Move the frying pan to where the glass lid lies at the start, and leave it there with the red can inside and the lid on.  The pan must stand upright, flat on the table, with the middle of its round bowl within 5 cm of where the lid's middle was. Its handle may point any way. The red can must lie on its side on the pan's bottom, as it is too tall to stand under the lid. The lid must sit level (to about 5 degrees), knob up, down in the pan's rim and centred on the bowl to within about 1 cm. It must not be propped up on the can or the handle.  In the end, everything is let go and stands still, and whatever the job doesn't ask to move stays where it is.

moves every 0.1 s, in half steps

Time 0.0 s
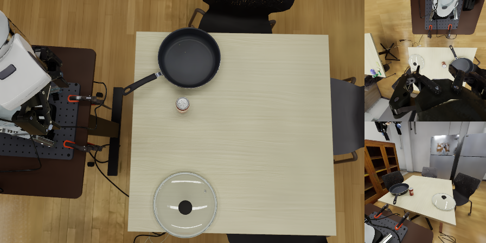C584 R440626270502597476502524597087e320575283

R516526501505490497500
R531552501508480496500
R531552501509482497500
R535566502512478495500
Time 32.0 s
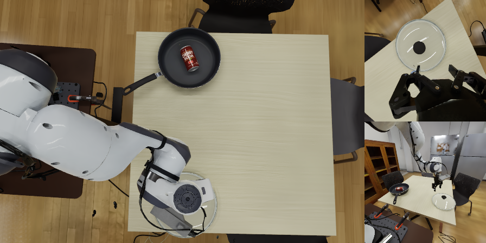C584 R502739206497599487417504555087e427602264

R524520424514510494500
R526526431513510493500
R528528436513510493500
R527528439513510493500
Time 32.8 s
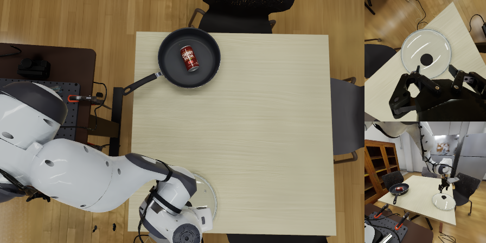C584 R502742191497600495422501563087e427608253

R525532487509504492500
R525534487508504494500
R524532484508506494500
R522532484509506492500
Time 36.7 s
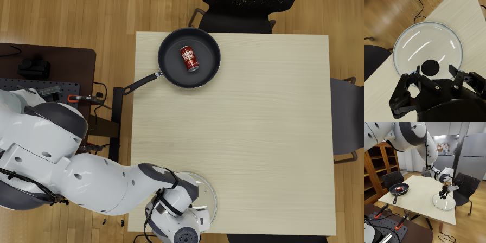C584 R502762189498600501424498566087e431624247

R517518486
R517516486
R517514486
R517512486
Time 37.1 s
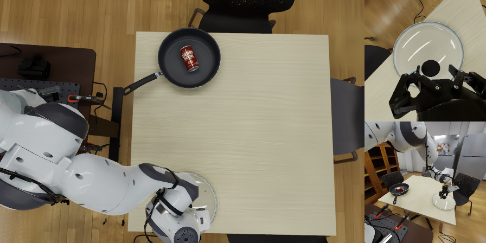C584 R503763189498600501424498566087e431625247

R515512486
R512510489
R509508492
R506504495
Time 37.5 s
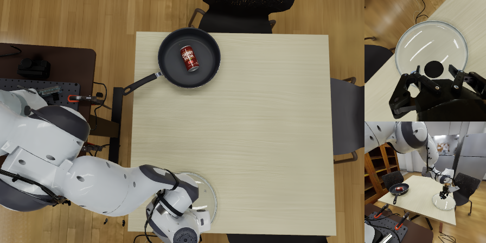C584 R504764187500600500425500566087e431627246

hold
hold
hold
hold
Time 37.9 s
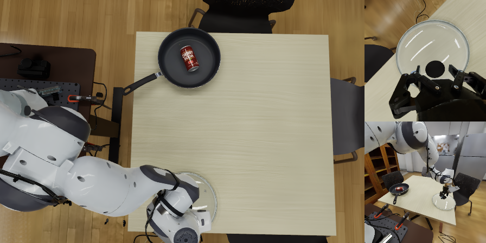C584 R505764187501600500425501566087e431627246

R497498503
R497498503
R497498503
R497498503
R497498503
R497498503
R497498503501500503460
R497498503501500503460
R497498503501502503460
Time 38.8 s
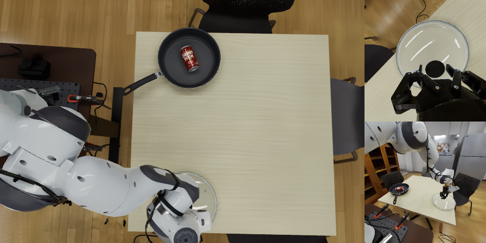C584 R505764187501600500425501566070e431627246

R497498503501500503460
R497498503501500503460
R497498501499502502460
R497498501499502502460
